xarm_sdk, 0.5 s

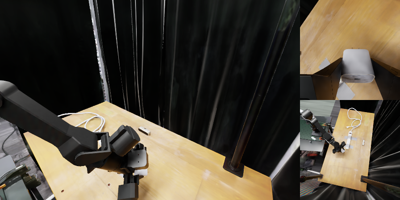R 394 -207 100, 60 -19 -78, -69 -61 -39, 38. Camera 173 -413 524, 72 54 -43, 60 -80 1
arm.set_servo_cartesian([394.2, -207.1, 99.6, -153.5, -29.8, -62.3])
arm.set_gripper_position(378)

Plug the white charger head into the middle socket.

arm.set_servo_cartesian([420.8, -111.1, 114.3, -161.3, 8.5, -74.2])
arm.set_gripper_position(262)
